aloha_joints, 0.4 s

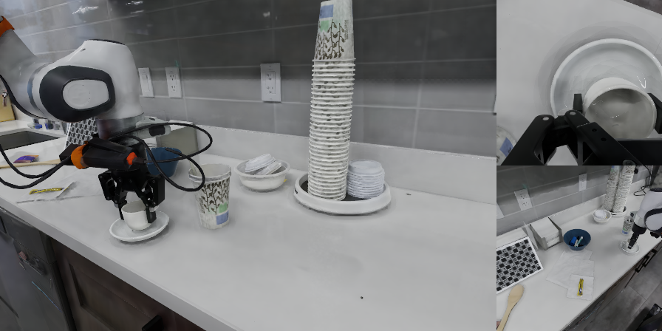R joints 9 5 -10 -143 2 148 -22, 472 -6 36, 0 1 -100, -35 94 1, 63. Camera 138 -575 349, 74 59 -33, 60 -79 -5
[0.155, 0.087, -0.172, -2.496, 0.028, 2.591, -0.376, 0.71]

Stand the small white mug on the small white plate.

[0.157, 0.085, -0.174, -2.495, 0.021, 2.589, -0.374, 0.32]
